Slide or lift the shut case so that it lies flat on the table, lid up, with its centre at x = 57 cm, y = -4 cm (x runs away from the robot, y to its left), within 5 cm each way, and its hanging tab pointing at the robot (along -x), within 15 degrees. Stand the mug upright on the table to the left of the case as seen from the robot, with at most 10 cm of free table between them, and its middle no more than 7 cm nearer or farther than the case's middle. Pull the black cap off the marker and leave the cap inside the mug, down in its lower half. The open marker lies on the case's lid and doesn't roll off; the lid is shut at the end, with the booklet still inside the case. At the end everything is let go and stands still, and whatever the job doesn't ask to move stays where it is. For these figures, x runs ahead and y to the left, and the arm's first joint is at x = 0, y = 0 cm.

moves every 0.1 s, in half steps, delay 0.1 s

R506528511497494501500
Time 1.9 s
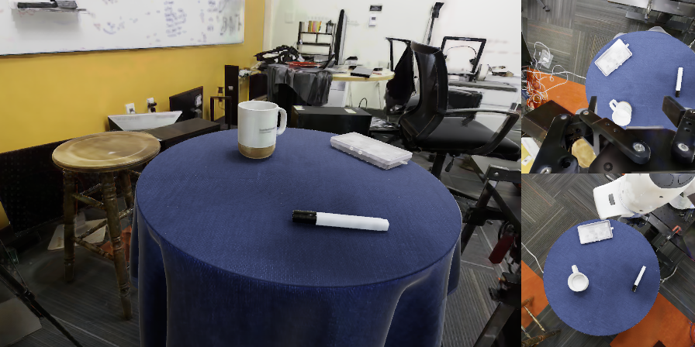C527 R561451386508597525487525404088e666390323

R513554520496488500500
R518580531495484502500
R516566526495486502500
R520568525495484502500
R520570525497480503500
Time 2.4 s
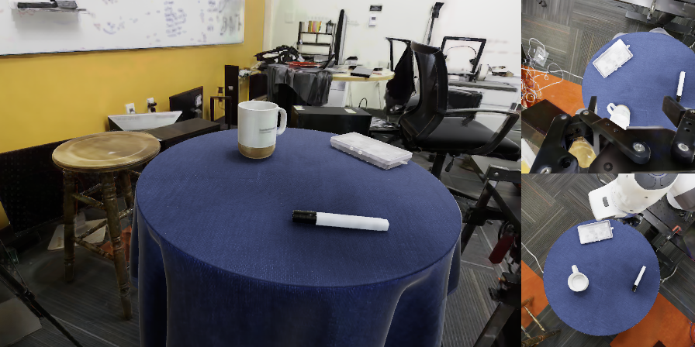C527 R563460389508597522492523403088e666390324

R522580531494478504500
R521562523497482503500
R522564526497482503500
R521568528497480503500
R523580533497478503500
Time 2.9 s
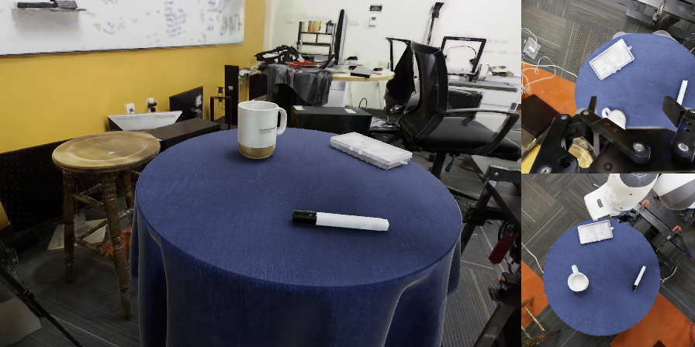C527 R565473394505598519501519402088e667390325

R519562527497484503500
R520566530497484501500
R520568532497482501500
R522580537497478501500
R518562531497482501500
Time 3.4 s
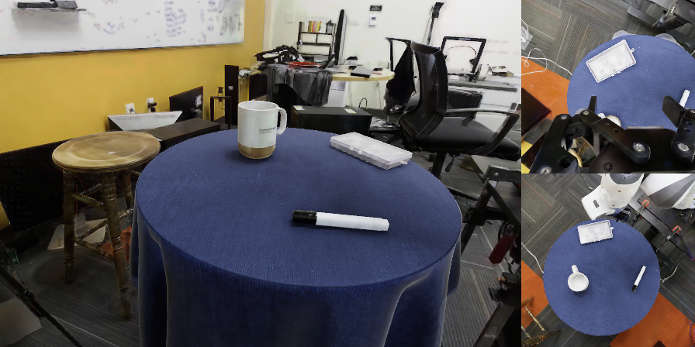C527 R569487398502599516511515402088e666389328

R519566533497482501500
R520570536497482501500
R521582539497480501500
R518564531497484501500
R518566531497482501500
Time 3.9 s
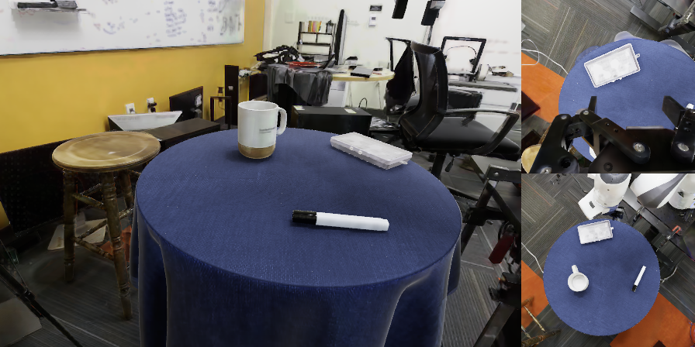C527 R572499403501599513519513403088e662389331

R517570533497482501500
R520580536495480502500
R517564528495484502500
R516568530495484502500
R513572531495482502500
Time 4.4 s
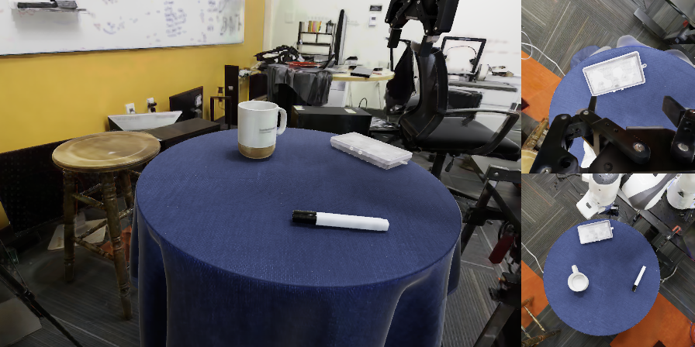C527 R575512408500599511528510405088e655389336

R516582535493480501500
R513564527496484500500
R512568529496484500500
R511572530496482500500
R514582536493480501500
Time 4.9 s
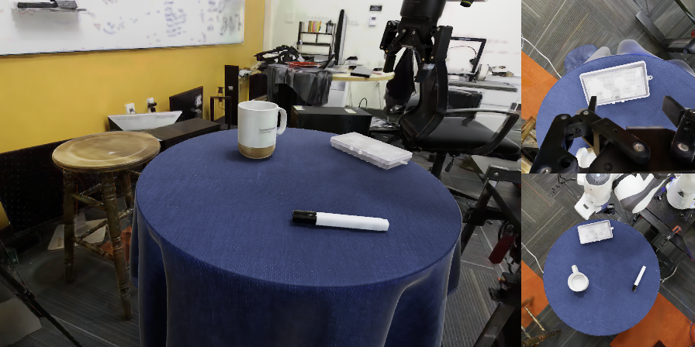C527 R579525413500600507537507407088e645390341

R511564532496486500500
R511566537498484499500
R509570542498482499500
R512574544496482500500
R511562541498486499500
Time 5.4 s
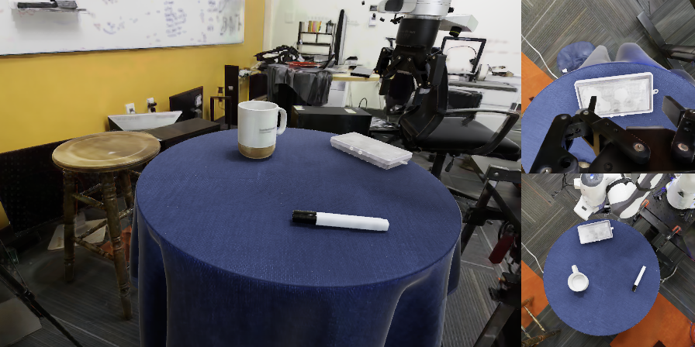C527 R581538416499600503546503411088e633393347

R510558539498486499500
R504550534498486499500
R501544529497488501500
R501538529499490502500
R501532524499492502500
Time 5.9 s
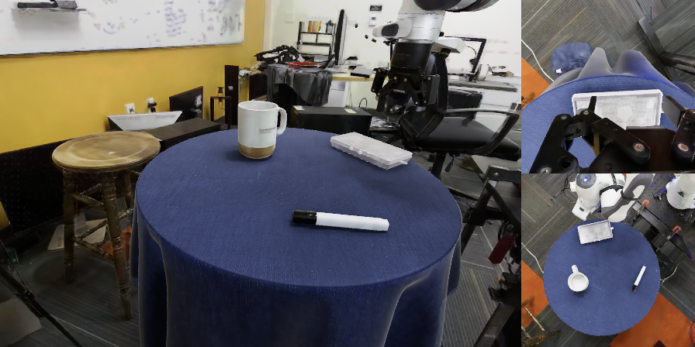C527 R584548421501600501552500415088e624398353

R500526522499492502500
R499522519499492502500
R497518518500494504500
R497518518500494504500
R499518519500494504500
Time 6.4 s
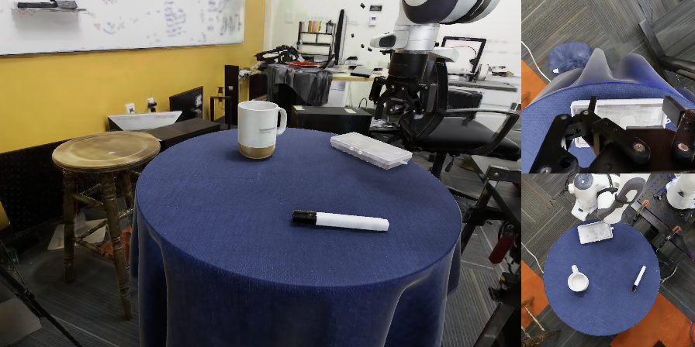C527 R585553422502600500555499417088e620401356

R498512516
R497508514
R496502511
R494500509
R494498509
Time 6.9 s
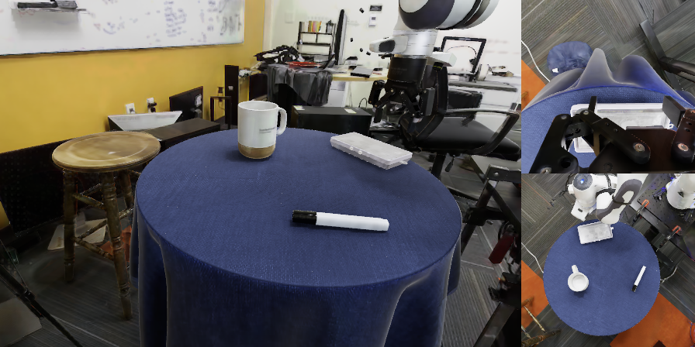C527 R586555423502600499556499417088e619402358

R496498509
R497500507
R500500506
hold
hold
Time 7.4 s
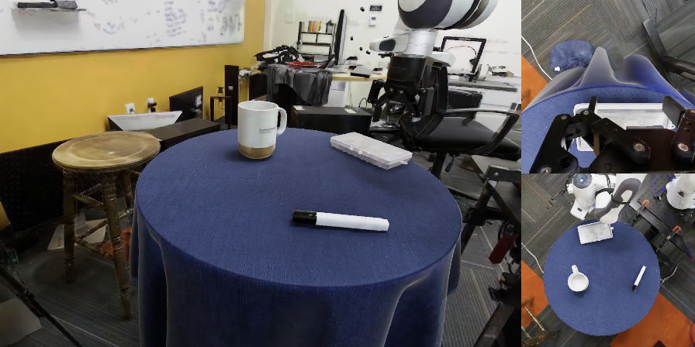C527 R585555425500600500557500418088e619402359

hold
hold
R502530501
R504560500
R506570500
R506570502
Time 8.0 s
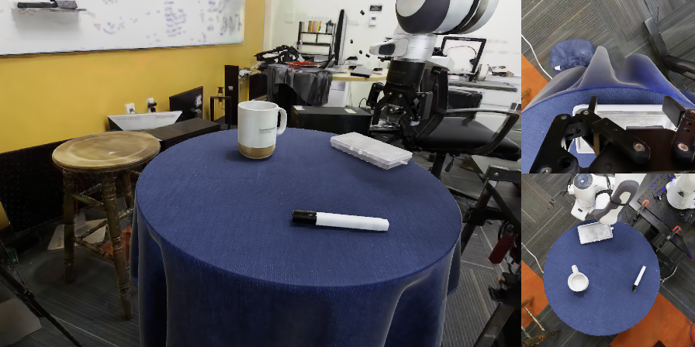C527 R585558424499600500557500418088e618404360

R503560503
R488540497
R474524490
R464510481500502500500
R458502476
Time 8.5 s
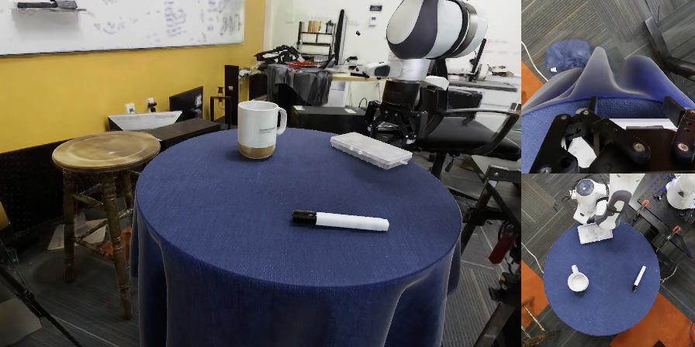C527 R584568423500600499557500418088e613410365

R451500467501508498500
R443500460501510498500
R437500453501510498500
R433502452501510498500
R433502453501506498500
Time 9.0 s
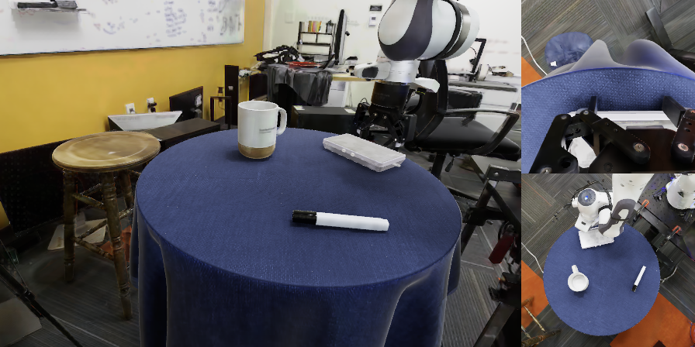C527 R575568417499600499556500417088e609410363

R434502456501502498500
R435502459499498497500
R434502460499496497500
R434502460500494496500
R435502459500490496500
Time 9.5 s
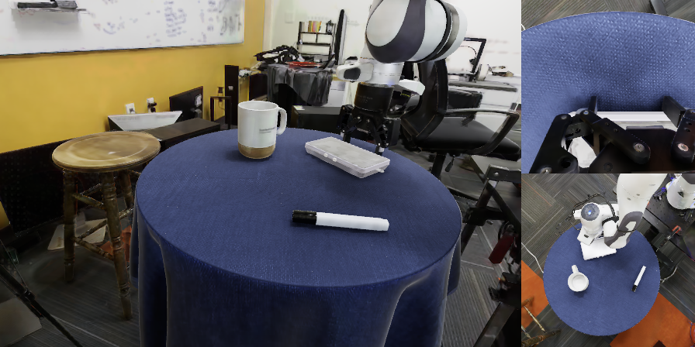C527 R562569410498600500558501419088e605412358

R436502457500484496500
R437502457498478495500
R439500458499474493500
R441500459499472493500
R440500456500468494500
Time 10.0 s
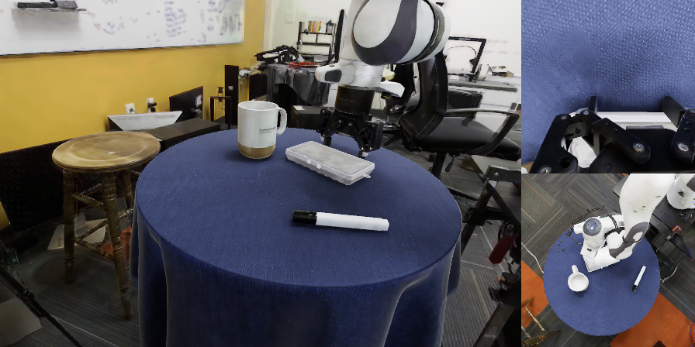C527 R550569403498600500568501427088e601413355

R441500455500464494500
R461500467500472494500
R467500469500472494500
R474498474499472493500
R474498472499472493500
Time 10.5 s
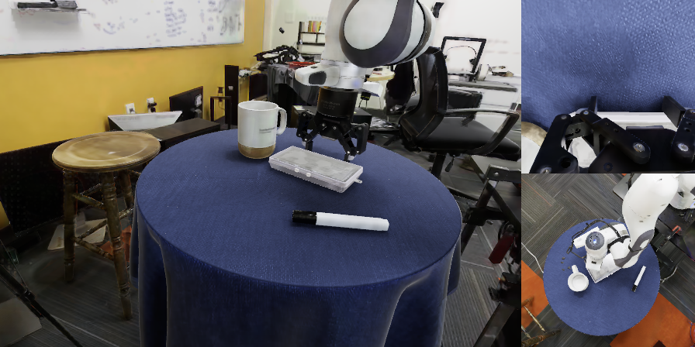C527 R539569396498600500580502440088e598415353

R483498478500478494500
R485498479500480494500
R489498478500482494500
R491498479500482494500
R491498479500484494500
